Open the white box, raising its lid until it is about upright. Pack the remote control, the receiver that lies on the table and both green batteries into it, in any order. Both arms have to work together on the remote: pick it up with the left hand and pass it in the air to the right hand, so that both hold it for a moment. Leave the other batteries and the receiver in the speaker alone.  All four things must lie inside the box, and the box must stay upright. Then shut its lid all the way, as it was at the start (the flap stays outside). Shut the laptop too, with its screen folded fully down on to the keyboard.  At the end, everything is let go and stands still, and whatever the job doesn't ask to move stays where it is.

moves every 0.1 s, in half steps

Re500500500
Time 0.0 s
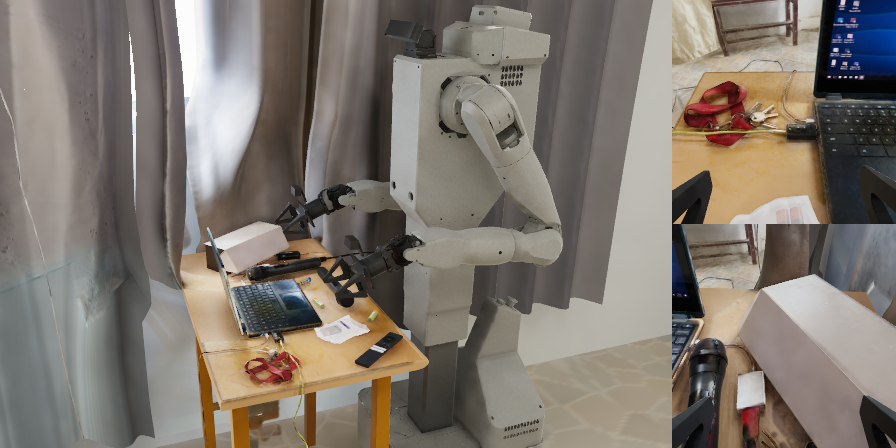C520 R459686754412537469466498594089e610676802 L500685635413536467465501594089e648677694

R496498492504496501500e494502498
R496500488509494503500e492504497
R495502483514492503500e491506495
R495508477518490502500e488506491
R494512475522488504500e485508488
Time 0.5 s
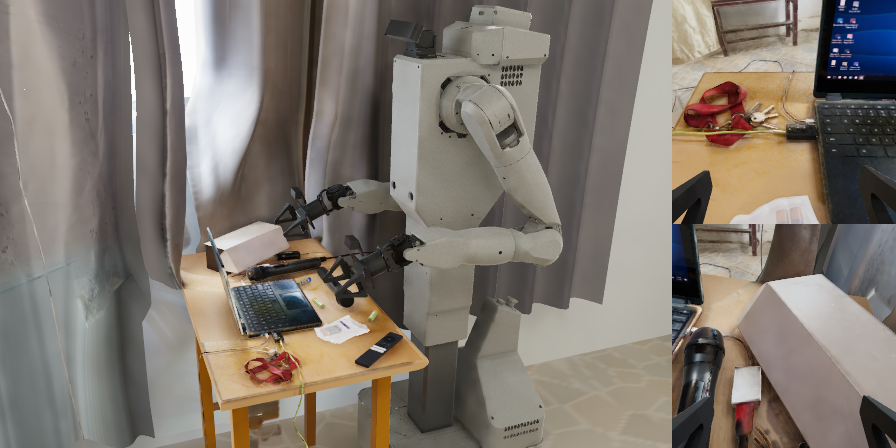C520 R459687752413539469462488592089e609677802 L500685635413536467465500594089e648677694

R494516475525488502500e483508488
R494520476529488502500e482510485
R492520476532486501500e480510484
R489520477533486501500e478512484
R488520481535488502500e476512483
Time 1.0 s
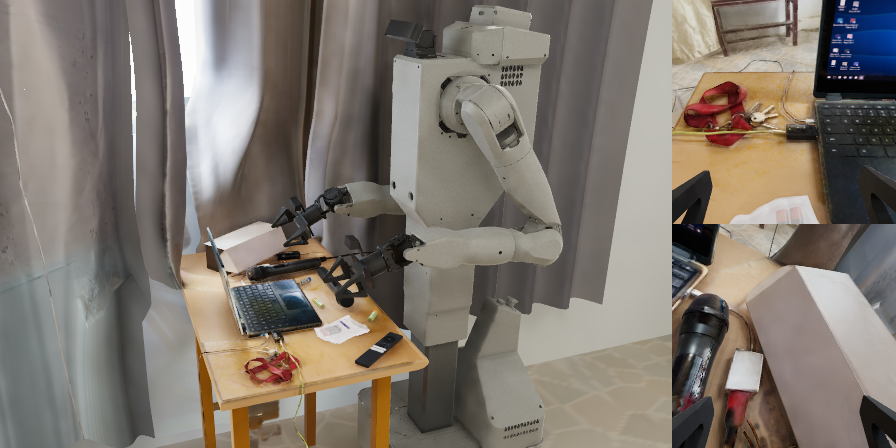C520 R458692747416546472452459578089e605679798 L500685635413536467465500594089e648677694

R490520481538490501500e477512481
R488520485539490499500e475510480
R487518489539492499500e475512480
R485514495540496500500e475510480
R486512497539496499500e474510482
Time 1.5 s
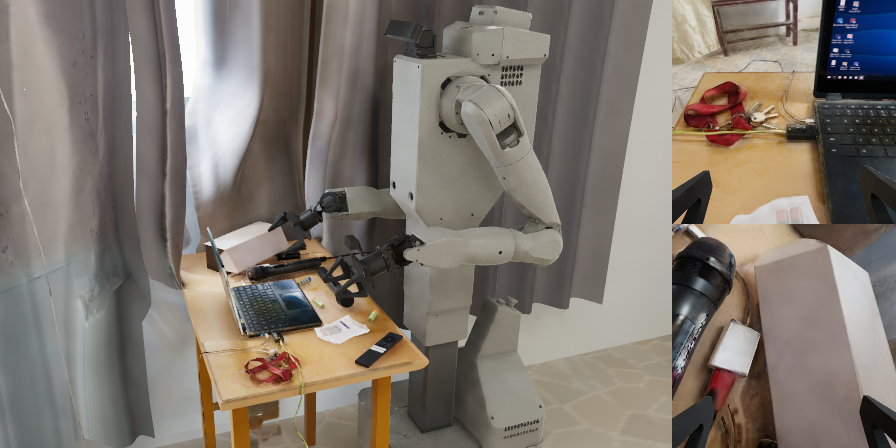C520 R456697746418555486447435554089e600681794 L500685635413536467465501594089e648677694

R485508499536498500500e474510482
R483502505538500501500e476508483
R483500507536502500500e476508483
R484494503532502501500e477508481
R485492505529504502500e478506484
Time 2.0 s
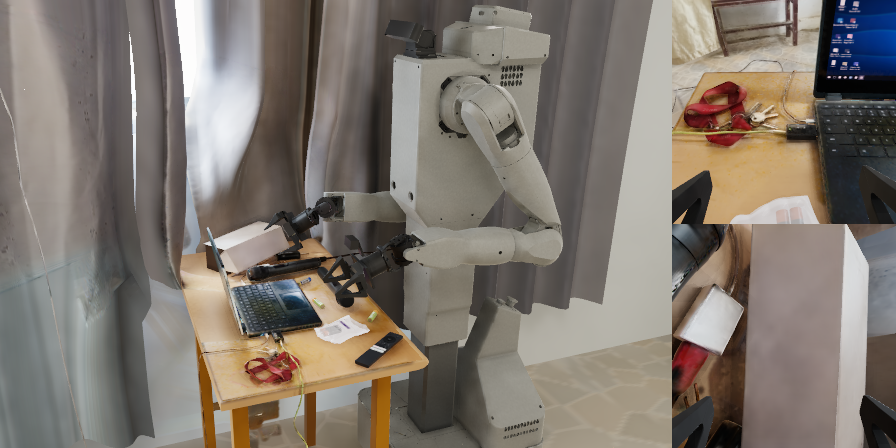C520 R453697749417556507449420531089e595683790 L500685635413536467465501594089e648677694

R487490506526504503500e481506487
R490490505525504502500e481506487
R490488505521506501500e483504488
R491488501516504502500e483504488
R490488498514504503500e486504491
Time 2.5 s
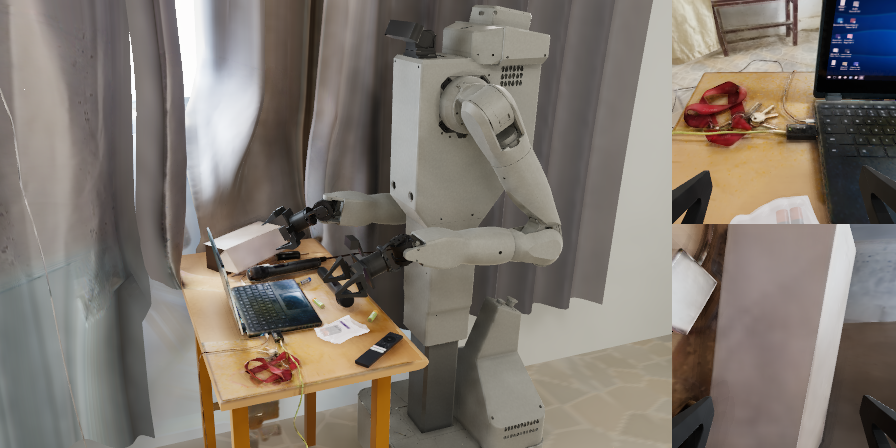C520 R451694752417551522452414517089e592684788 L500685635413536467465501594089e648677694

R494494500510502502500e489502494
R495498496e493502495
R498500495e497500497
R498500495
R498500495
R498500495
R498500495
R497500497
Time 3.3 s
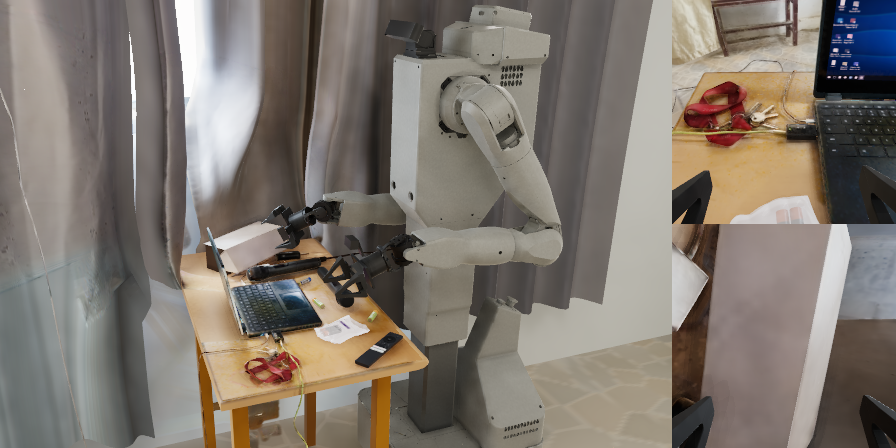C520 R450693752417550524452413515089e591684787 L500685635413536467465501594089e648677694

hold
hold
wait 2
R499516504
R497532508501502503500
R498538510e526494465
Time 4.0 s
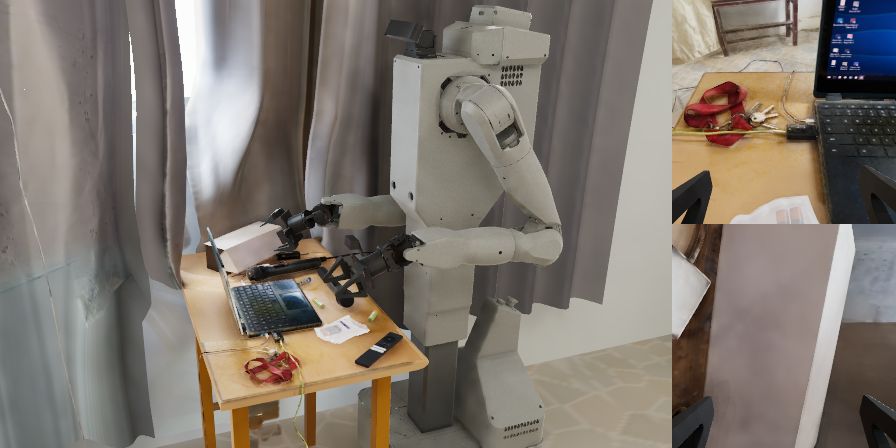C520 R449696752416548524454412514089e591684786 L500685635413536467465501594089e648677694

R500534511e526494458
R506530502
R505524498
R502518507500502500500
R501516509e509498488
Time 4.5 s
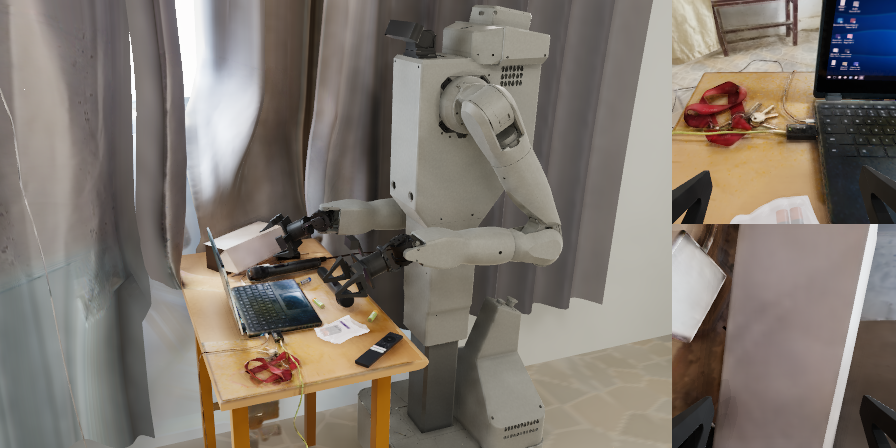C520 R449701753416548525454412514089e594683781 L500685635413536467465501594089e648677694

R502518505
R503520503
R503516503
R504510501
R503504503
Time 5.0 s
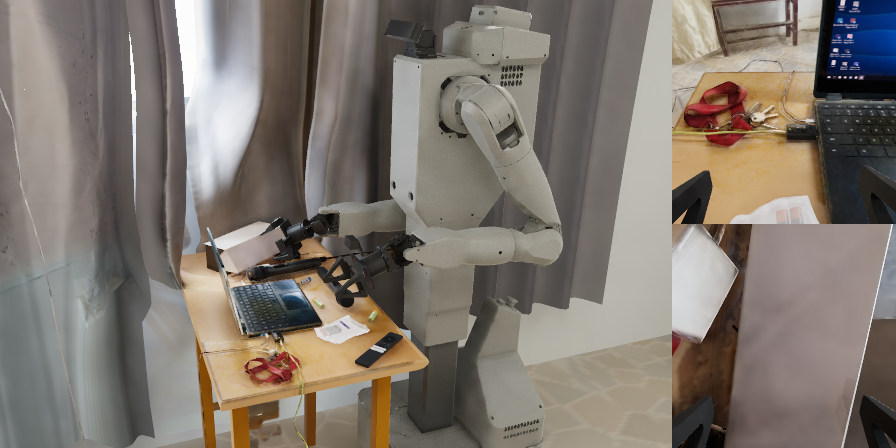C520 R449704754416548525454412514089e595683780 L500685635413536467465501594089e648677694

R502504501
hold
hold
hold
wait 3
R492500504501500504500 L500502506498506495500
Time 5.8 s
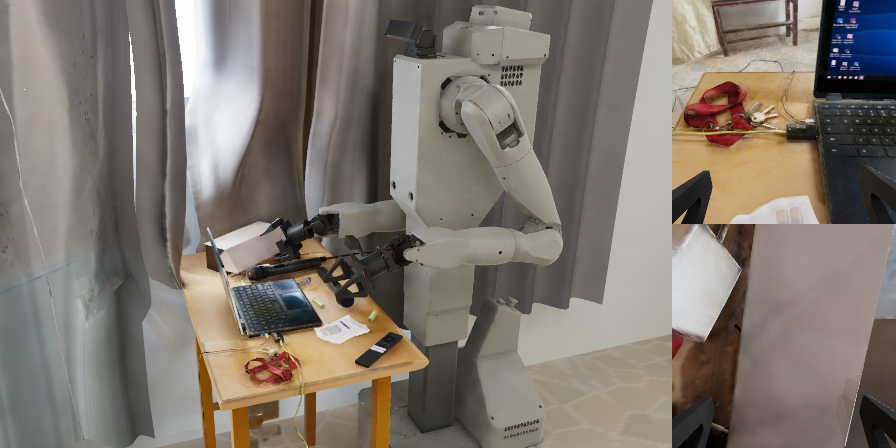C520 R448704754416548525454412514089e595683780 L500686635413536467465501594089e648677693

R482500508502500507500 L497504514496512492500
R478504507504500506500 L494504523494520487494
R479502505504500506500 L496504524491522484494
R487484502502500507500 L493500525489526483492
R496472499502500507500 L492502527490528481495
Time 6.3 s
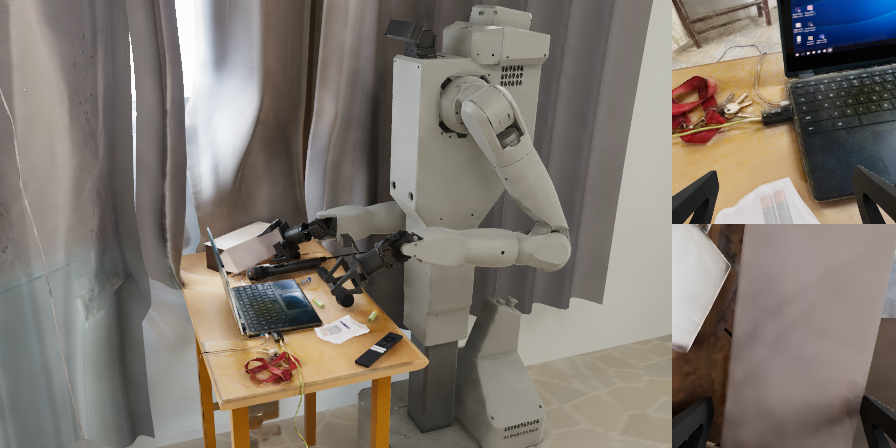C520 R446706756414544527458410513089e594683780 L499688642413546481484509598080e650676681

R504464495501500509500 L492502527488528481493
R506458494502500513500 L492500527488528481500
R510454495503500516500 L492502529488528481493
R514458497505500517500 L491502524487526483495
R513452494507500522500 L491500524489528483493
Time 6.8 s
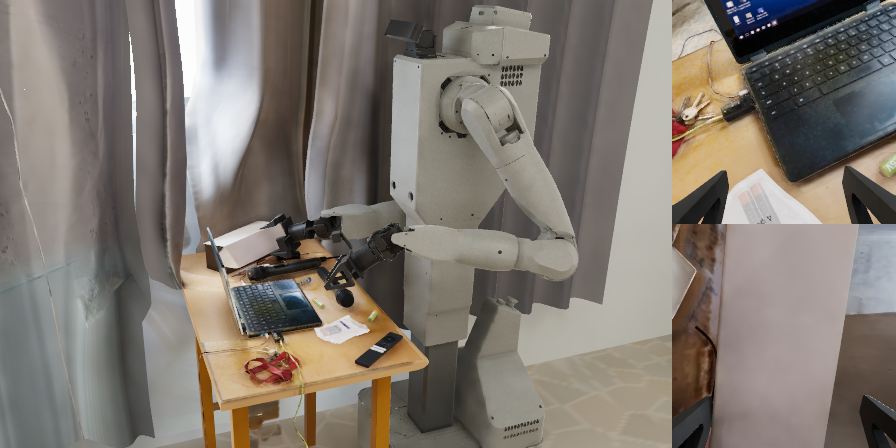C520 R448698754410533527468406509089e597683781 L498690651420560498511518598068e648675659

R513448494508498526500 L493500525490528481500
R515446495507498528500 L492500523488528481493
R516446497508498531500e529492498 L490500522487526483495
R513444498509498533500e524492498 L490500522487526483493
R512446496507498534500 L490500522487528483500
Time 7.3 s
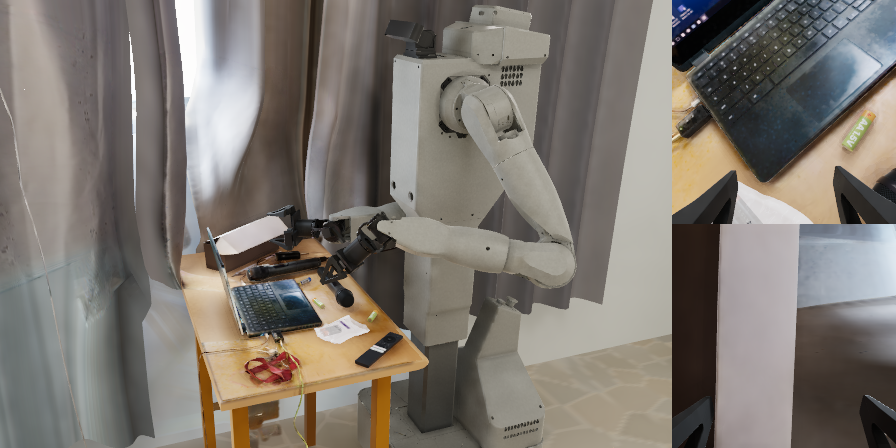C520 R451687753404508527492400501089e602681781 L497691659431572510535521591058e640671640

R504448499506498530495 L489502519487528483493
R499450502506498524495 L489500513487526483495e446550574
R487446506503500514485 L488500521490522481493e442558590
R479440512502502507488 L492508546494526476500e435546564
R473440516499502496485 L491508548492530474493e424526517
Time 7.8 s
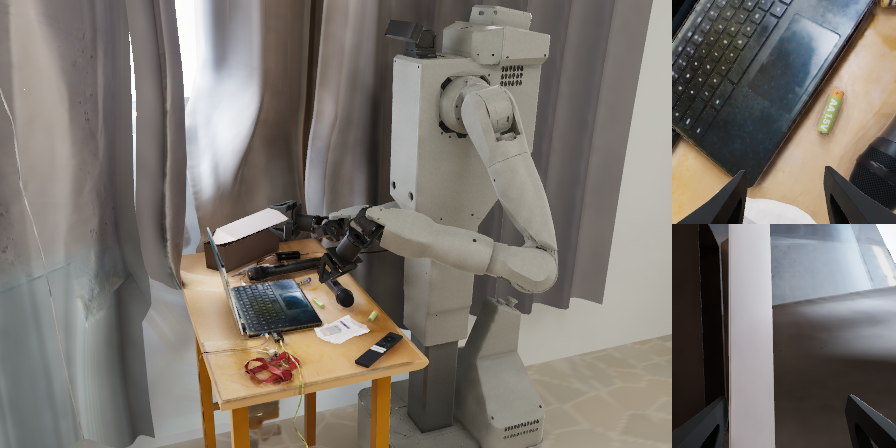C520 R450677754404494527505400497070e601681782 L497694666450585518561520576045e628675641

R468434518495504490491 L481498536488530479495e417506476
R467440522492504482485e466510481 L479492524487528483493
R465444521489504477490e458512476 L484496520489526483500
R464444523489506473484 L488500510488524485494e440492472
R463446521487506472490 L487500508490520488500e445498489
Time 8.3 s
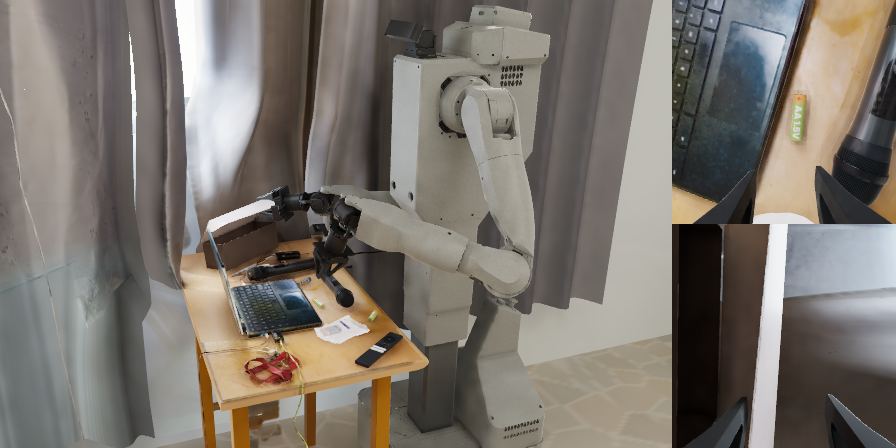C520 R442669760407521530480402505044e591684779 L494694673469593519581515557035e611674633

R459446526487508472485 L488510517493514491500
R458448527487508472491e400514487 L495518526497514490500
R471454515491506488495e426510511 L492510505497506497500
R470454519495504496492 L494516500499504497500
R477472523494506487492 L497524503e501514528
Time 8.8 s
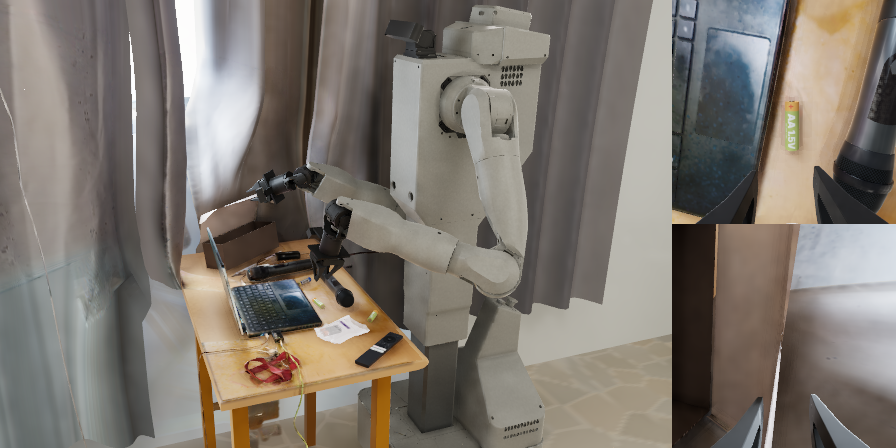C520 R434664766416543533460410515026e574686776 L493698675476595518586512550034e605674632

R476476519493506485500 L497528508499502497500e502518535
R475466510496506494500e440502508 L500522513
R483476505497504497500e454502522 L502520513
R486482510498502499500 L501516504
R487488512499502497500 L501516504
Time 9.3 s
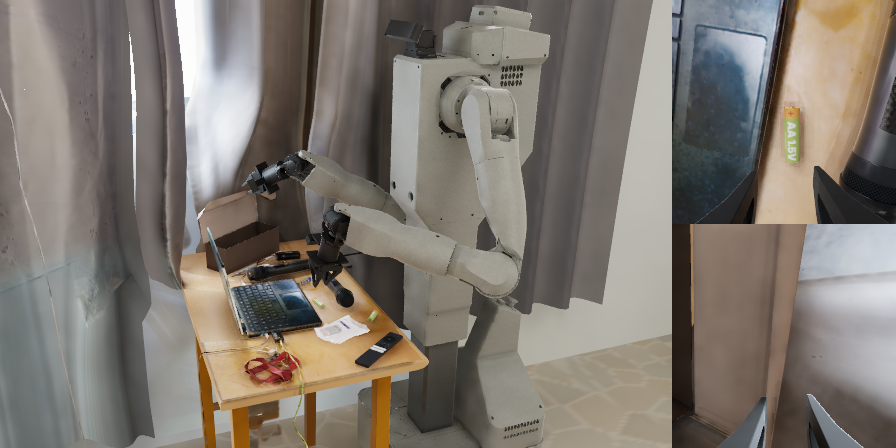C520 R430659768420549534455413519024e564686777 L493703676477596517586512549034e606677637

R490494505498502495500 L501516504e504514529
R488492504 L499516504e505514534
R489488507499502497500 L500518511
R494494504 L502512511
R496492501e485500512 L501504504
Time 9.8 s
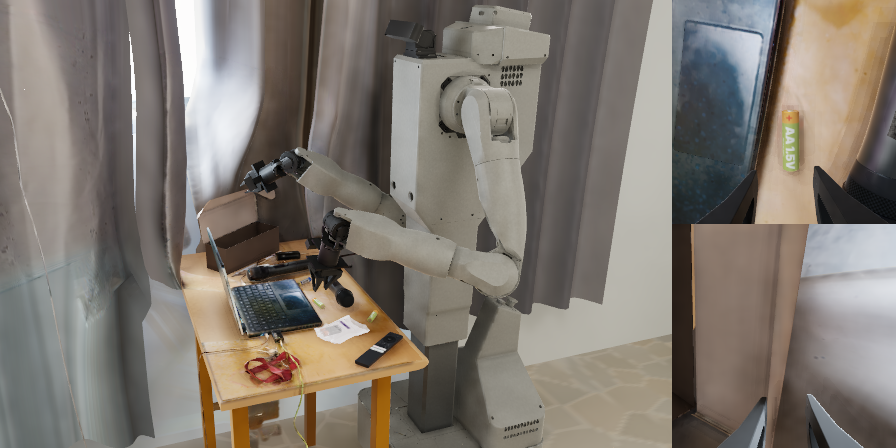C520 R429659770422553534452415522024e561686776 L493706677477596518586512549034e607679642

R498496499e491500514
R497494501
R498496499
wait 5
R520490490 L499506502
R543482481 L501510504499500497500
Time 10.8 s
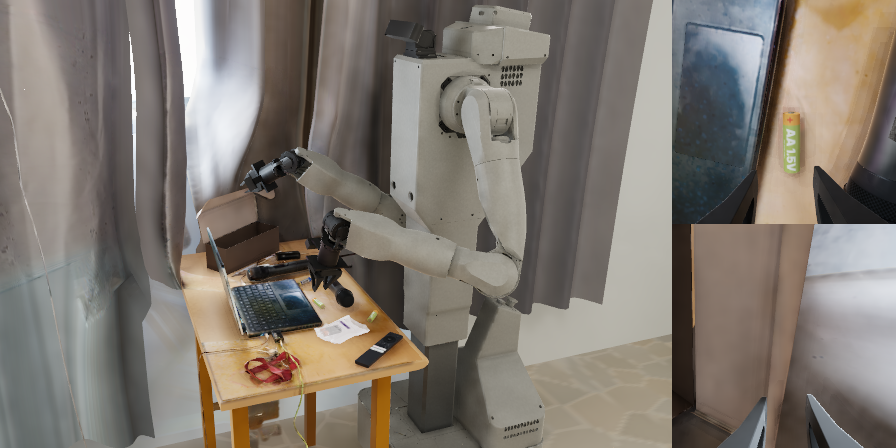C520 R430658769423553535451415521024e561686777 L492707677477596518586512549034e607679642

R553476466495494502500 L501514504
R555476458492490504500 L499514504e503510527
R545478452490482505500e534502523 L499512502e507512532
R536478447487476508500e528502534 L499512508
R532476448486474510500 L505518510
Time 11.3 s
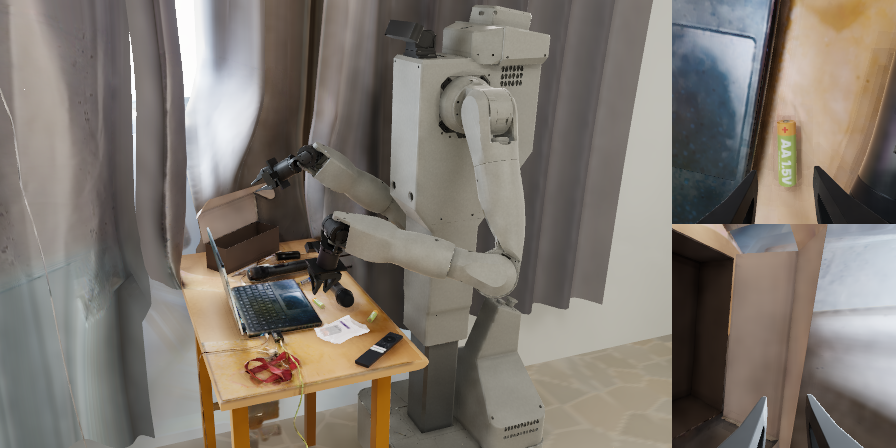C520 R440653755417552518452415522024e568687779 L492710678478596518586511549034e608681647

R534476446486474510500 L501518503
R528482457489480507500 L500512500
R527476461489480507500 L500514500e507508528
R529466455486478510500 L499516502e507510532
R525470466488482509500 L502514505
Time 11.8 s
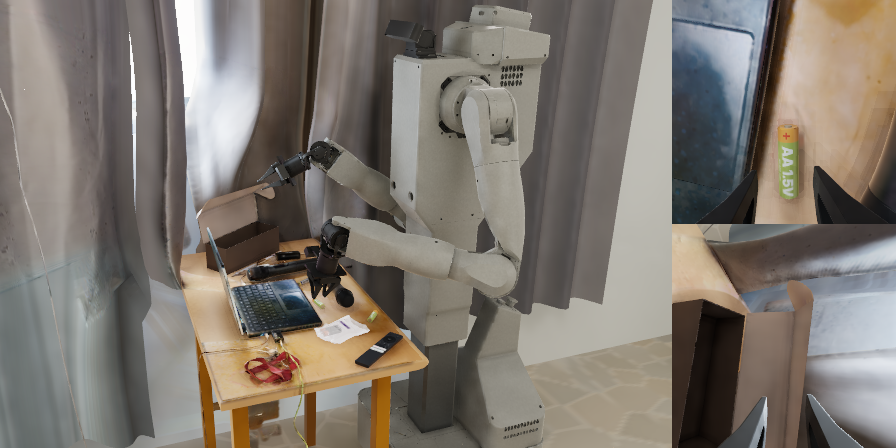C520 R446648744412548497453415523024e573687782 L492713678477596517586512549034e608682651

R525462473489488507500e503500514 L504514508
R524444475488488510500e494500511 L500514500
R521440476488490510500 L500512500
R518434485488494510500 L502516501e508506526
R518426485486496510500 L500518500e508508531
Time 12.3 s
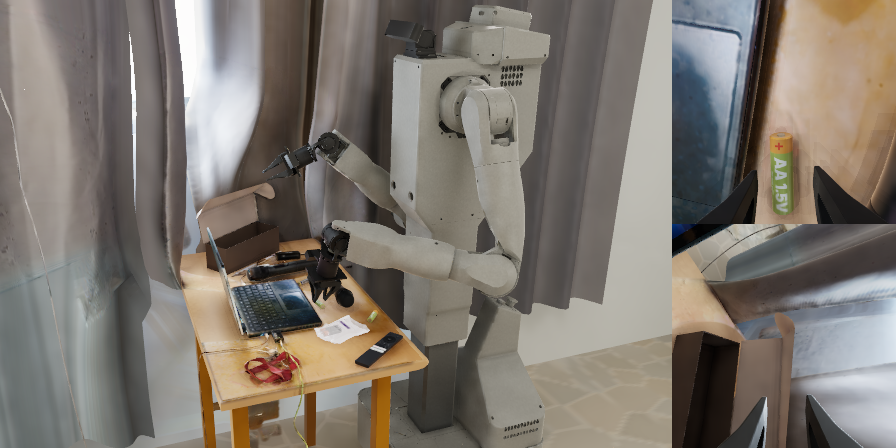C520 R451639738411542485455415527024e573687783 L492716679478596517587511549034e609683653

R520414486484496509500 L501522503
R514440490489498507500e476500489 L503516503
R510442495488500509508e476500491 L501506498
R512444496491500507508 L501502498
R514442497491498507505
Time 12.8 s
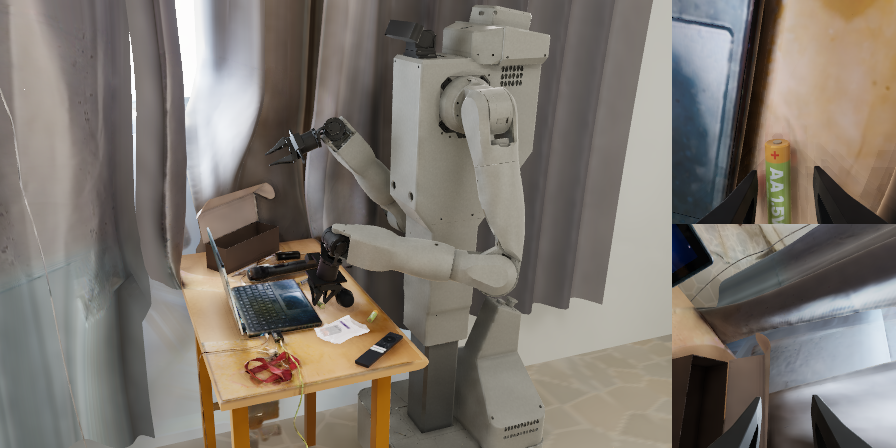C520 R454624735409536479459416535030e567687778 L492719679478596518586511549034e610684657

R512446496491498507500 Le503504516
R511460498492500505500 Le504504518
R509468499494500504500
R509472499
R508472501496500505500
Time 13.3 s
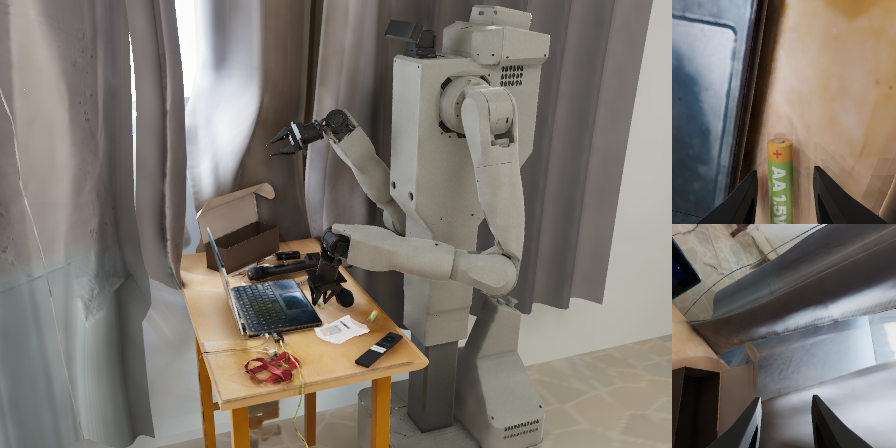C520 R455617733408532477461416538031e563686775 L492718679477596517586511549034e610684659

R508472501494500504500
R508476501
R506474500495500502500
R506478500
R506486502
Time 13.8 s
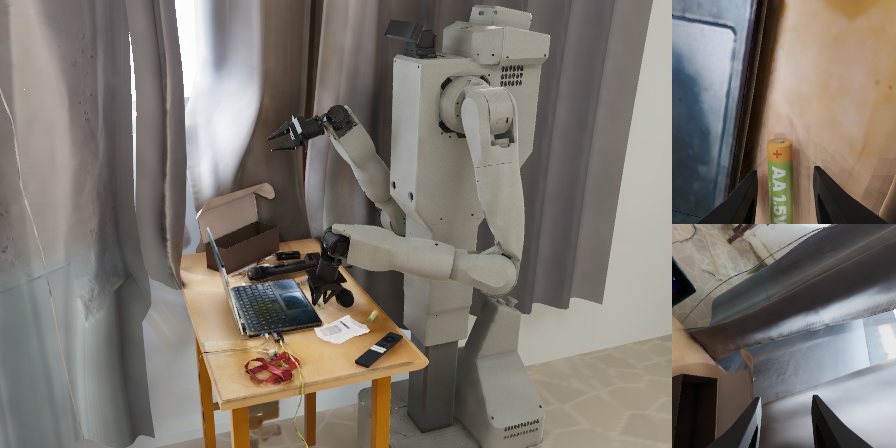C520 R456613733408531476462417540031e561686772 L492719679478596518586511549034e610684659

R505490504e499500508 Le502502511
R507492505 Le502502511
R505492504
R505492504
R504496501
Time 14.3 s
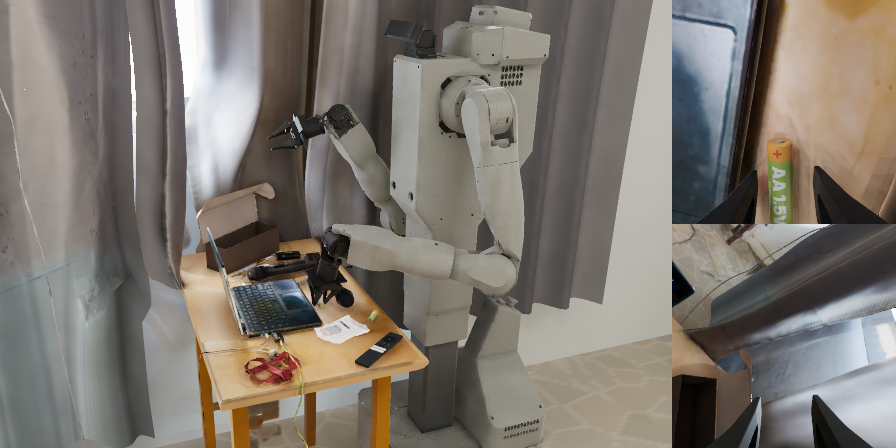C520 R456613733408530476462417541031e561686772 L492719679478596518586511549034e610684660

R502498501
R502498501
hold
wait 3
L500500500500498500495
L500500500500498500495
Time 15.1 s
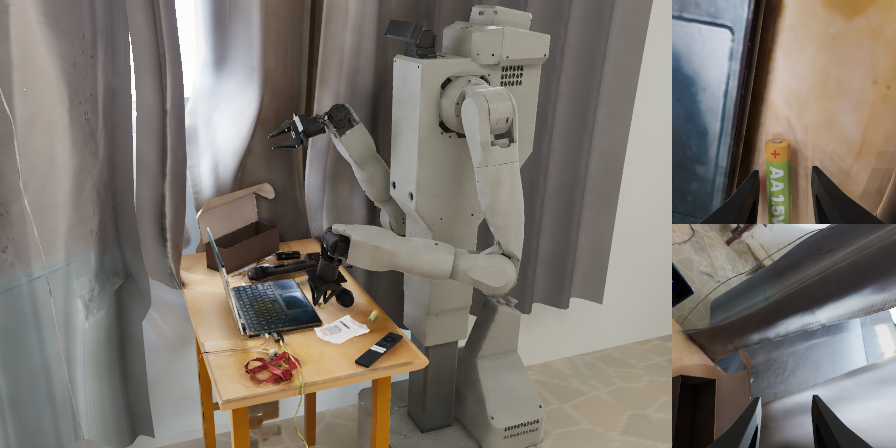C520 R456612733408530476462417541031e561686773 L492719679478596518586511549030e610684660

L498500499499498502492
L496500499499498502492
L497500497499498502492
L495500496499500502492
L497500497499500502492
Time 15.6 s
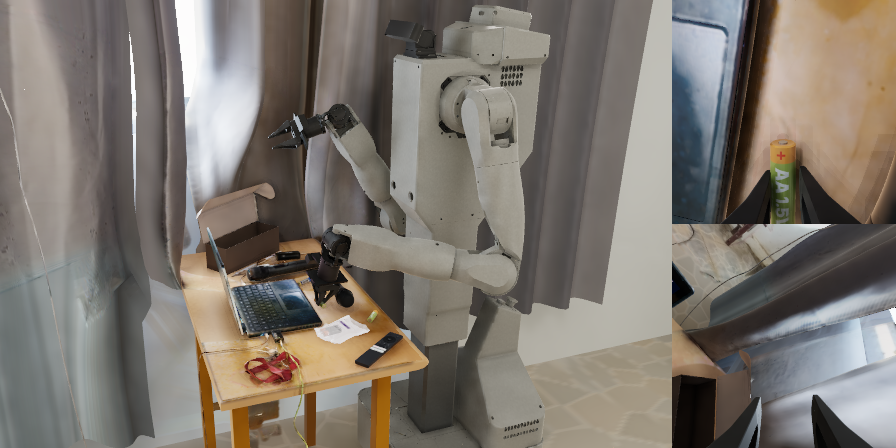C520 R456612733408530476462417541031e561686773 L493719680478596518586510550017e611684661

L495498496497498501493
L497500497498500499494
L497498497500500500495
L501500498500500500495
L502500501500500500506
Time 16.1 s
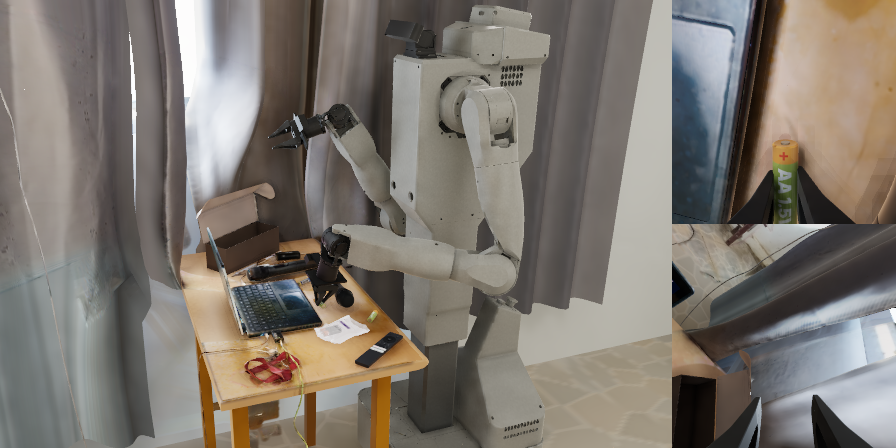C520 R457612733408530476462417541031e561686773 L492719679478596517586511550013e610684660

hold
hold
hold
L501474503
L501448503
L494418506501504503500
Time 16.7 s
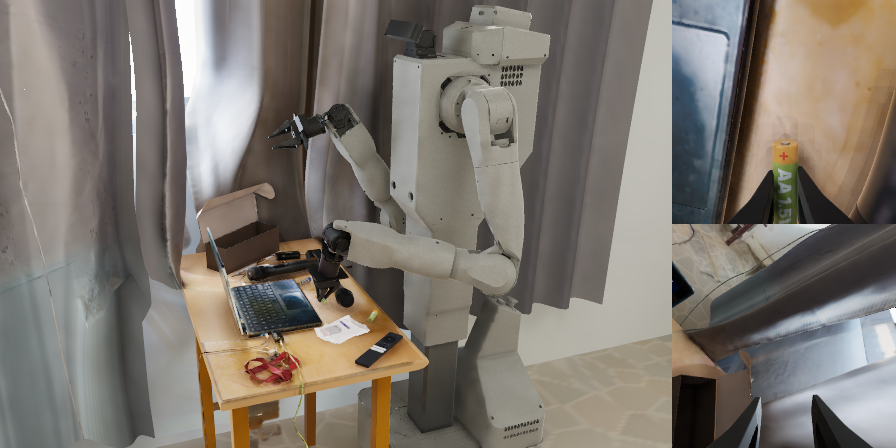C520 R457612733408530476462417541031e561686773 L493714680479596518586509550013e609684660

L483400507499506504500
L468410518497510508500
L458426529497516509500
L452452544495522507500
L448468551495524507500e429490485
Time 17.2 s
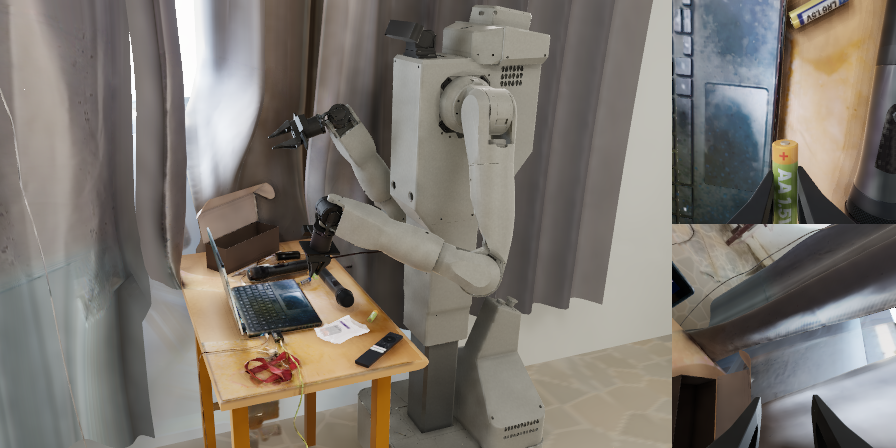C520 R457612733408530476462417541031e561686773 L487699685478596517591514540013e599683655

L448474549497522508500e435490485
L448474543497522508500
L444478544495522507500
L442480556495524507500
L459480543498516506500e445484482
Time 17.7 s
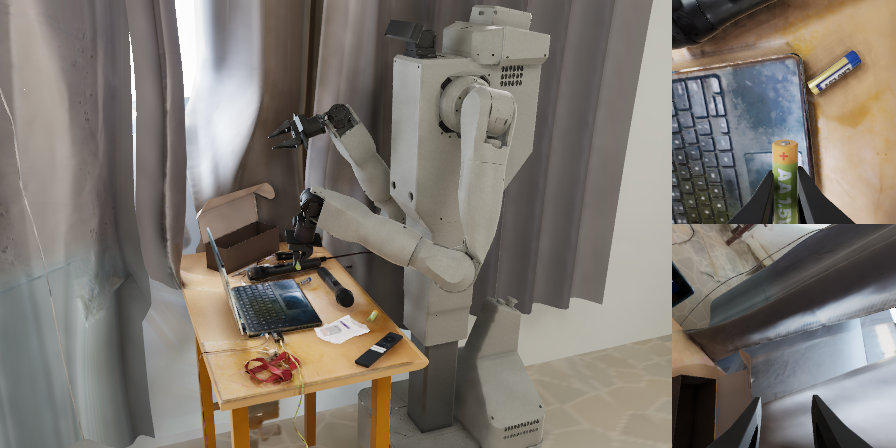C520 R457612733408530476462417541031e561686773 L474697700477595519596520519013e583681655

L460480539500516506500e444478473
L454482534495522507500
L442482538493524508500
L460482534498516506500
L462480546498516506500e443476488
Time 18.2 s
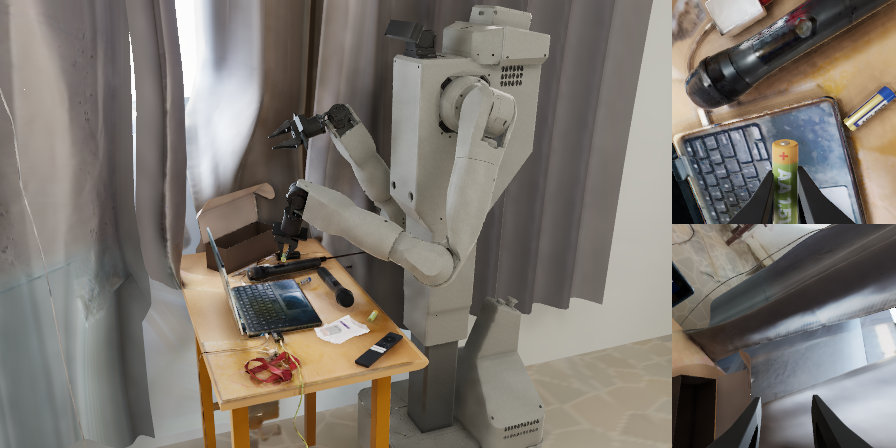C520 R457612733408530476462417541031e561686773 L465695709475595519597525503013e570677654

L456482550498522506500e433468484
L443482552494526506500
L449474522495514509500
L459476538497516508500
L461484556498524506500e441470504
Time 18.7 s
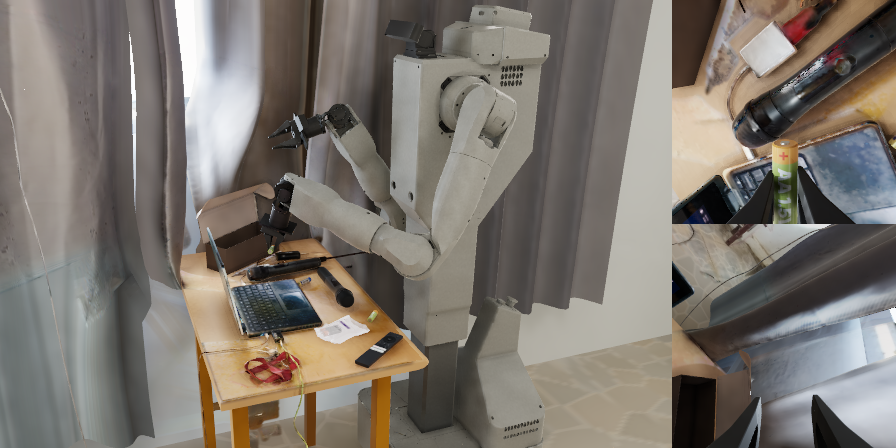C520 R457612733408530476462417541031e561686773 L455693719475595520595528485013e557671654

L451486565496526505500e427462508
L456474533496516505500
L451468531497514508500
L453478549497522508500
L450488563496526505500e439464529
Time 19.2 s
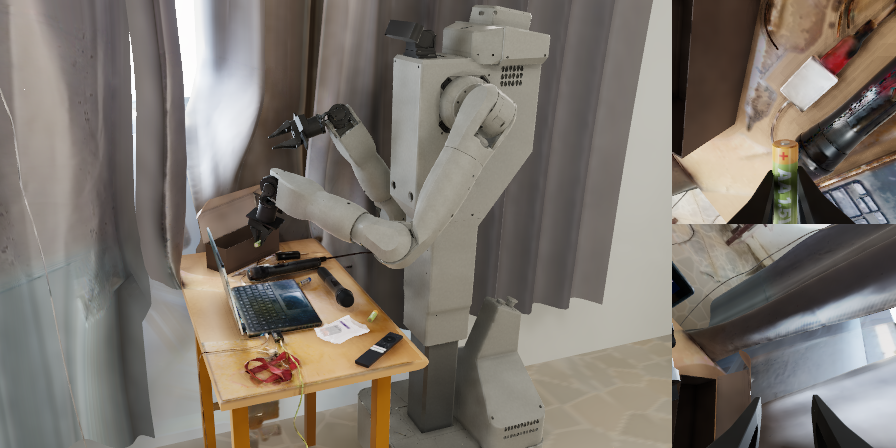C520 R457612733408530476462417541031e561686773 L445692728474594520590531470013e546666657

L466482547499518504500e452468515
L456478535499514504500
L443482539499516504500
L439496544496518501500
L462488548497516501500
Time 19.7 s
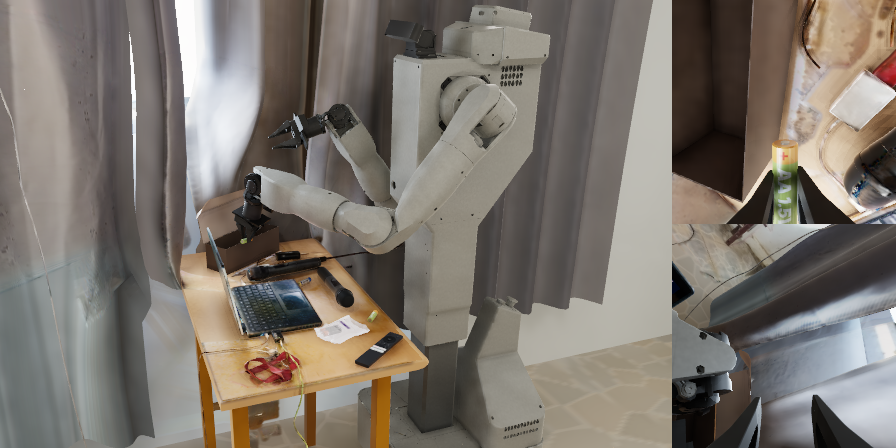C520 R457612733408530476462417541031e561686773 L433693737476595521584531455013e534658665

L458488545500514500500e452460532
L447498540499514497500e445450540
L440502530497510497500
L445508533497510497500
L455522541497510497500
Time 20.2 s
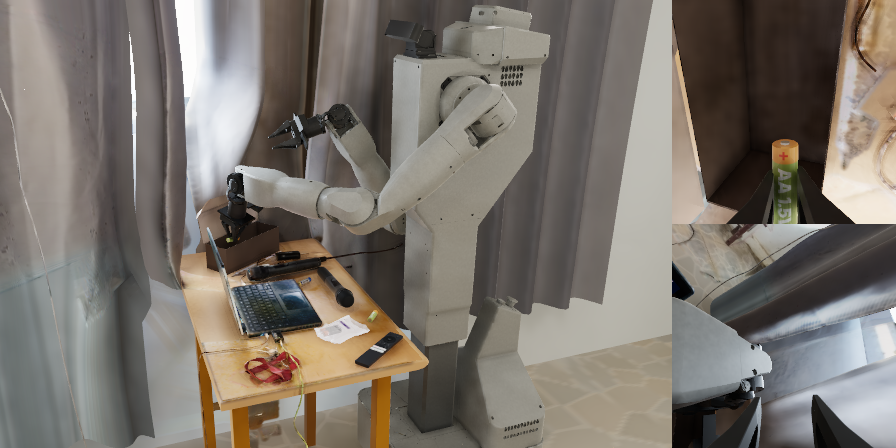C520 R457612733408530476462417541031e561686773 L420696746481596522579528446013e523648676

L469538533497506497500
L485538524497504497500e480474533
L495536515e484478522
L491524507499500497500
L486506503
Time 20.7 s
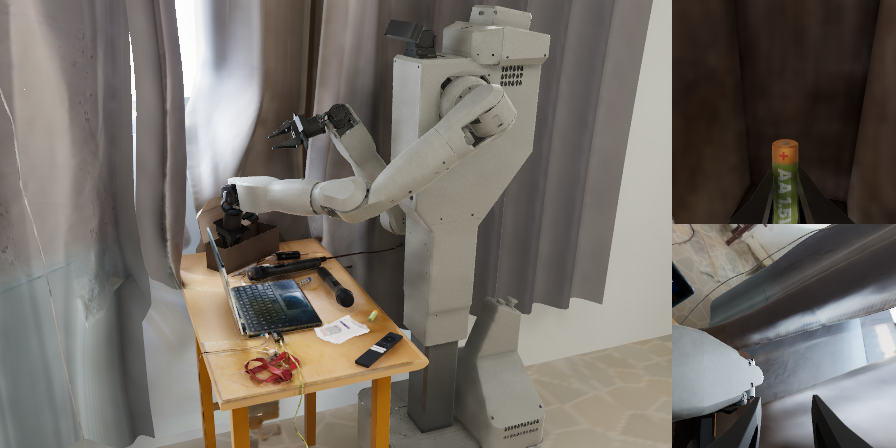C520 R457612733408530476462417541031e561686773 L417707750484597520579525444013e519644685

L493506508499502497500
L495504513
L495502515
L497506509
L497508508e490486503
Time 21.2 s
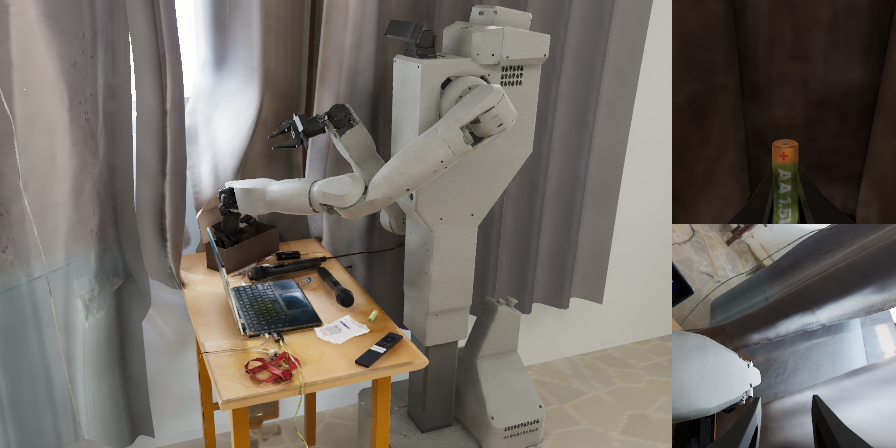C520 R457612733408530476462417541031e561686773 L416711751485597520579524443013e518643688

L497506508e489482502
L492500504498500499500
L491492501497500501514
L497490508500500500509
L498490510
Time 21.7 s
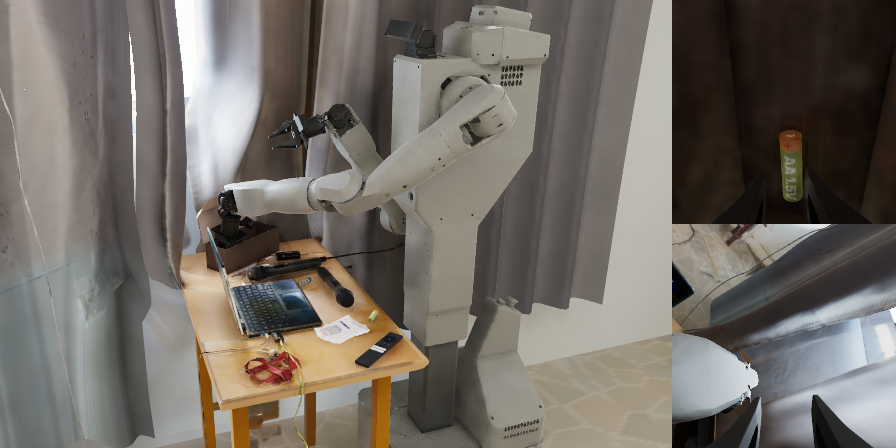C520 R457612733408530476462417541031e561686773 L416713751485597519579523443023e517641689

L499492508
L500492506
L500492506
L499494504
L499496502
hold
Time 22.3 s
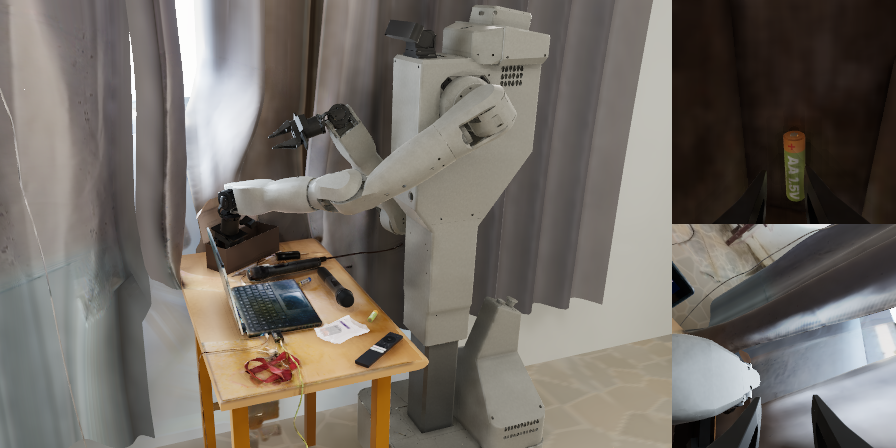C520 R457612733408530476462417541031e561686773 L416712751486597519579523443023e517641688

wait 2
L505474498501500503500
L510450495503500503500
L515428488506500506500
L516424467504498506500
L527440454504494506500
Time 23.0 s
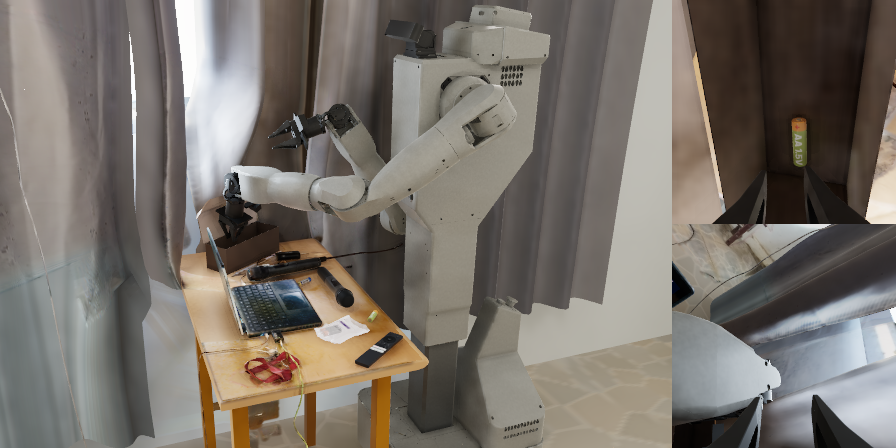C520 R457612733408530476462417541031e561686773 L420696752482596522578528444023e518643677

L538454459504490506500
L554478456503488503500e530522411
L563496450501488503500e538526412
L557500448501488503500
L556500446499488502500
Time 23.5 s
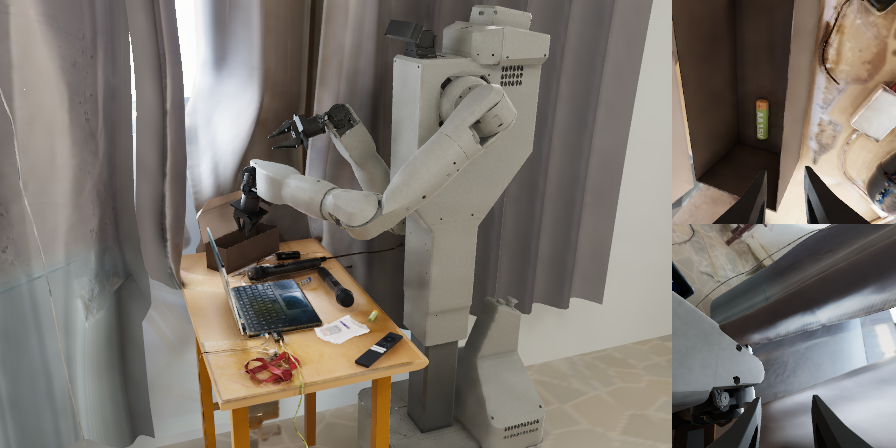C520 R457612733408530476462417541031e561686773 L433689743476594523582532452023e526648658

L559502447500492500500
L560504445500492500500
L540506455499494497500
L538510452
L546508449498496495500
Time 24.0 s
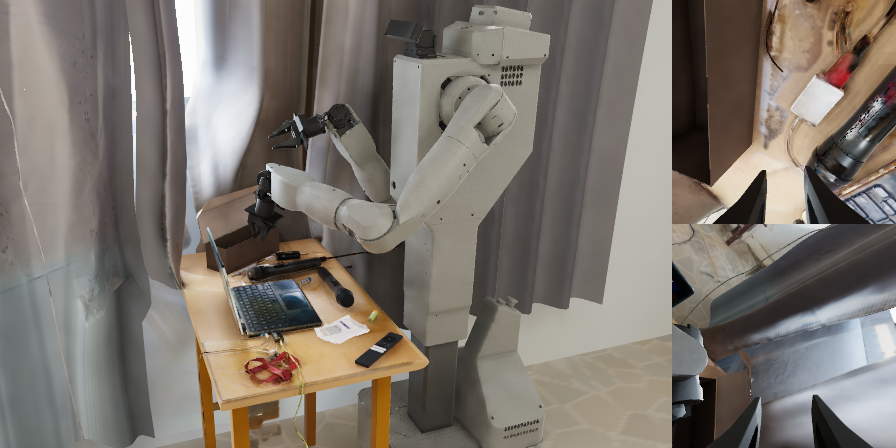C520 R457612733408530476462417541031e561686773 L445689733477595522584531455023e534652646

L556504446498496495500
L538510452
L539512450497498497500
L548508449498498495500
L558504446498498495500
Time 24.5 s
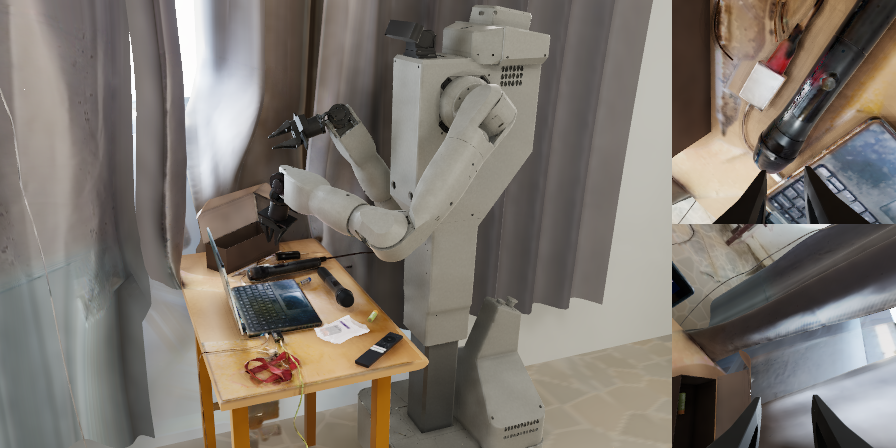C520 R457612733408530476462417541031e561686773 L456689724479596520585528456023e541653636

L540508453498496495500
L540510453498496495500
L546508449498496495500e532484446
L557506448e539482438
L537508450497498497500
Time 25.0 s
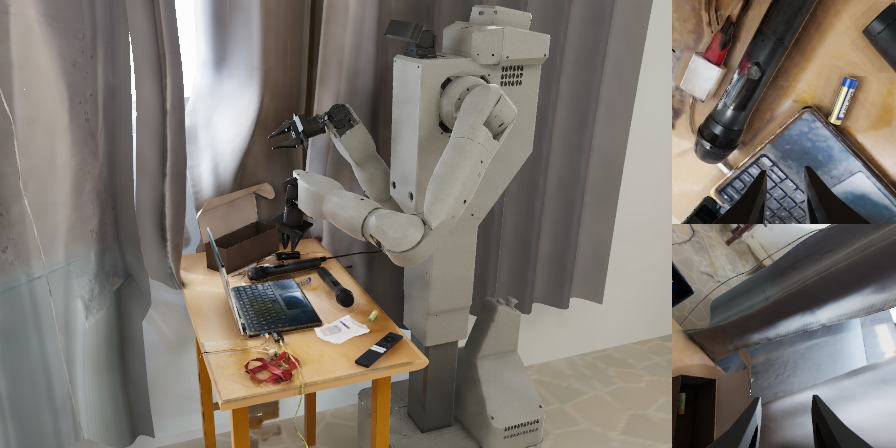C520 R457612733408530476462417541031e561686773 L469691713484597519587523456023e551651624

L534502448497496497500
L546504449498496495500
L559504447498498495500
L542510454498498495500e533480455
L540510453498496495504e533476455
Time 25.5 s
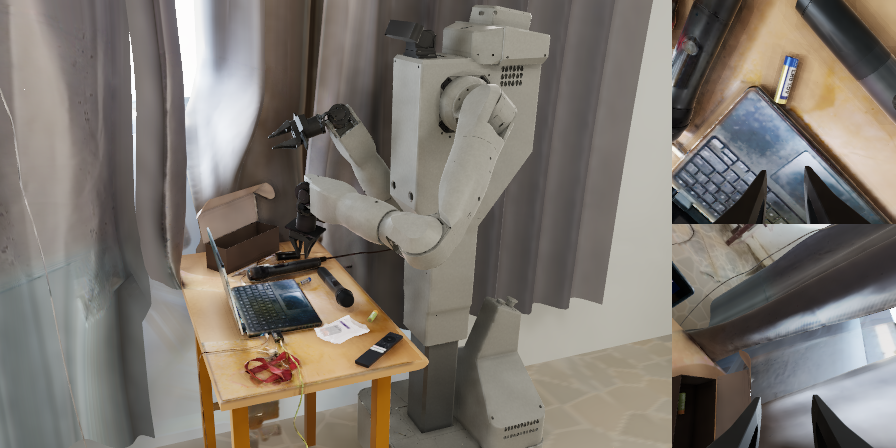C520 R457612733408530476462417541031e561686773 L479692703488598517589519458023e559649615

L542504447495496496500
L551500442
L540506453
L542510454498498495500
L549506452498498493500e544474461
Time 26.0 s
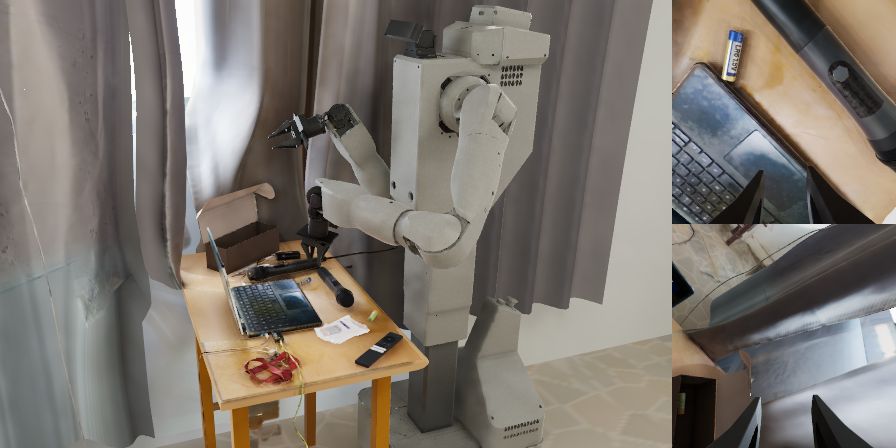C520 R457612733408530476462417541031e561686773 L490692692491598515590515459026e569644605

L558504446498498495500e550468454
L541506451495496496500
L538504452497496497500
L547506453498498495500
L559506447498498495500
